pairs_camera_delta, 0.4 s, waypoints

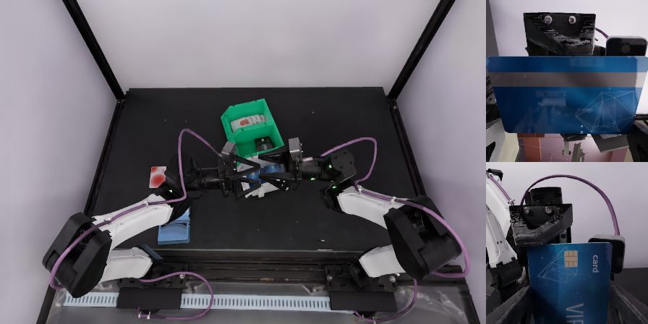R 53 11 784, -99 -6 -9, 0 -85 53, 53. L 32 37 776, 100 -7 -4, -7 -52 -85, 87. Camera 970, -2 -51 -86

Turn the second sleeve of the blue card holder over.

R: position x=+0 y=+0 z=-2 rotation rx=+0.5 ry=-0.1 rz=+0.4 grip=-1 | L: position x=+1 y=-2 z=-1 rotation rx=+0.1 ry=+0.0 rz=-0.1 grip=+1
